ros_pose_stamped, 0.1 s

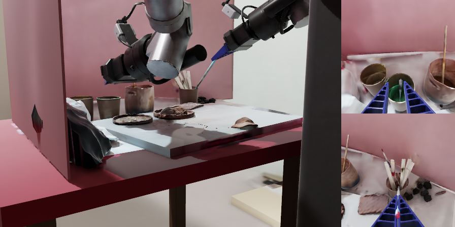R 447 -155 162, 85 24 -47, 27 -96 1, 3. L 487 179 111, 95 -5 -30, -6 -100 -1, 26. Camera -396 696 215, 76 -62 -18, -63 -78 0
right_pose: {position: {x: 0.4467, y: -0.1545, z: 0.1617}, orientation: {x: -0.850, y: -0.121, z: -0.509, w: 0.067}}
right_gripper: {position: 0.0035}
left_pose: {position: {x: 0.4874, y: 0.1786, z: 0.1110}, orientation: {x: 0.805, y: -0.028, z: 0.593, w: 0.012}}
left_gripper: {position: 0.0259}

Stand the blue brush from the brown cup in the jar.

right_pose: {position: {x: 0.4207, y: -0.1590, z: 0.1973}, orientation: {x: -0.850, y: -0.122, z: -0.508, w: 0.071}}
right_gripper: {position: 0.0000}
left_pose: {position: {x: 0.4476, y: 0.1890, z: 0.1343}, orientation: {x: 0.824, y: -0.025, z: 0.565, w: 0.017}}
left_gripper: {position: 0.0265}
